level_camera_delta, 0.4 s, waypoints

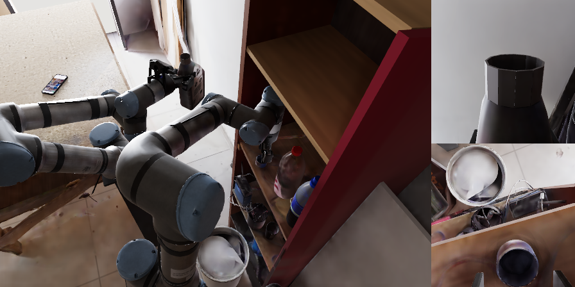R 176 935 655, 0 100 0, -5 0 100, 63. L -108 735 895, 57 22 79, 82 -3 -58, 56. Camera 1194, 0 80 60, 100 0 0

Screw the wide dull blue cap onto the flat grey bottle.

R442475367500500500501 L500500500500500500460
